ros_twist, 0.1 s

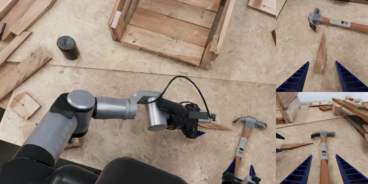R 281 -359 92, 92 -3 -40, -3 -100 0, 61. L 377 -188 44, 20 -74 -64, -96 -26 0, 66. Camera 149 4 1120, 23 9 -97, 36 -93 0

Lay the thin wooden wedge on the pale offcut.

right_twist: {linear: {x: 0.000, y: 0.000, z: 0.000}, angular: {x: 0.00, y: 0.00, z: 0.00}}
right_gripper: {position: 0.062}
left_twist: {linear: {x: 0.000, y: -0.006, z: -0.019}, angular: {x: 0.00, y: 0.00, z: 0.00}}
left_gripper: {position: 0.066}
